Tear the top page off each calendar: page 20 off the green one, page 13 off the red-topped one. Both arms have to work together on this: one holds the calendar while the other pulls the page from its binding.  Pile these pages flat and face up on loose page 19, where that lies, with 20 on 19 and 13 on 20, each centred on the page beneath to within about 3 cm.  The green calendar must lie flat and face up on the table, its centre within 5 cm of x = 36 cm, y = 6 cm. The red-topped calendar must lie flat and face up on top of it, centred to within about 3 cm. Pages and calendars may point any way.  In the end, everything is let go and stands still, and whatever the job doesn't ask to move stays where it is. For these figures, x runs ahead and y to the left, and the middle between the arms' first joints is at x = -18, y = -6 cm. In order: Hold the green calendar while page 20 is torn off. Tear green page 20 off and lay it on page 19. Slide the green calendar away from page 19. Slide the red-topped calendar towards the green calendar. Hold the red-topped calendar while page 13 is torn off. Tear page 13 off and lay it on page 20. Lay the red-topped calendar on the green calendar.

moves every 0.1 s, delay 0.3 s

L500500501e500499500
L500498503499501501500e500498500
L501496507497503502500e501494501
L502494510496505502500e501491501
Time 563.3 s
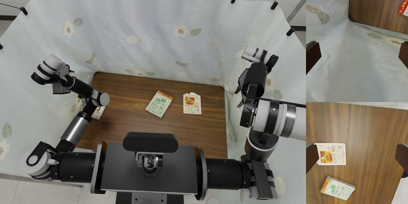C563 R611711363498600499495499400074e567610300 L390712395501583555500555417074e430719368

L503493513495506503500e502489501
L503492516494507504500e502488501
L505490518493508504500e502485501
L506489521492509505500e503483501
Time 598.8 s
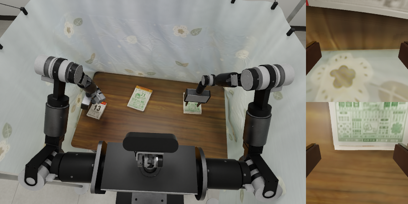C563 R566776386497600500600503493070e587631342 L385787392462592506483500401073e423641354

R490501495 L499506500e496504504
R490500495 L500506500e496504505
R490500495500500501500e505500501 L501506499
R490501494e507500502 L502505499
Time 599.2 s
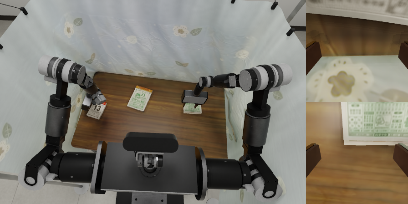C563 R561776384496600500600504493070e586631341 L385790392462592507483500401073e424643355

R490501494 L507502497
R491500495500500501500 L511501496
R491500496 L513500495
R494500497 L509500496
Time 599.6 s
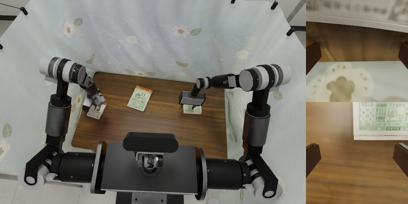C563 R557776381495600500600505493070e586631341 L387792392462592506483500401074e425645356

R493501496 L509500496
R490501495501500501500e504501502 L512500495e501498498
R490500495e506501503 L512500496e499498499
R490500494 L512500495
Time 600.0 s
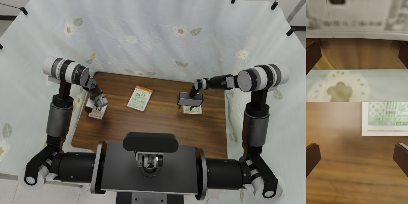C563 R554776380494600500600506493070e585631341 L391792390462592506483500401074e428644354

R489501495500500501500 L512500494500499500500
R490501495 L512500495
R490501494 L512500496
R490501494500500501500e501502502 L513500495
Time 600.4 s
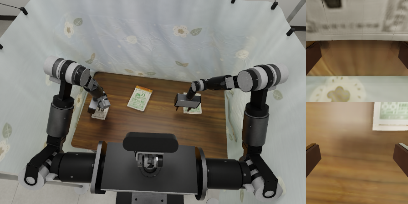C563 R549776378492600501599508493070e585631341 L396792387462592506484500401074e429644353

R490501495e504502503 L512500495e497498500
R490501495 L512500495e494497501
R490500495500499501500 L513500495499500499500
R490500495 L512500495
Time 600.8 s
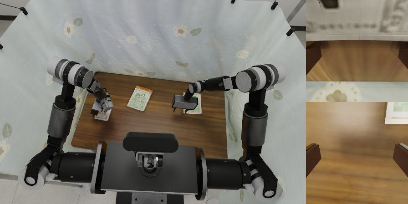C563 R545777376491600501599509492070e584631341 L401791385462592506484500401074e431644352

R490501495 L512501495
R490501495500500501500 L512500495500499499500
R491501495e503502503 L512500496
R490501495e502503503 L512500496
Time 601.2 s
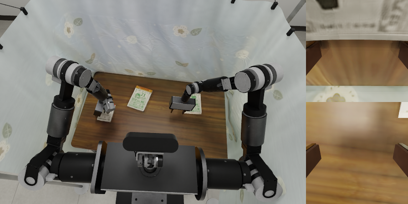C563 R540777373491600500599509493070e583632341 L406792382462593505484499401074e430643351

R489501494500500501500 L513500495e495498501
R490501494 L512500495500500499500e491498503
R490501495 L512501495
R490501495500500501500 L513500495
